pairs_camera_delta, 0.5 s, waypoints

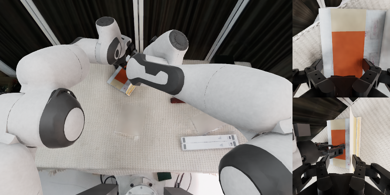R -38 -143 810, -41 8 91, 72 64 27, 50. L -125 -146 947, 9 44 90, 84 45 -31, 85. Camera 845, 3 -37 -93

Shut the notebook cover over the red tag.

R: position x=+3 y=-7 z=+3 rotation rx=-0.6 ry=+1.4 rz=-1.7 grip=+1 | L: position x=-17 y=-3 z=-9 rotation rx=-0.4 ry=+5.1 rz=-2.6 grip=-3
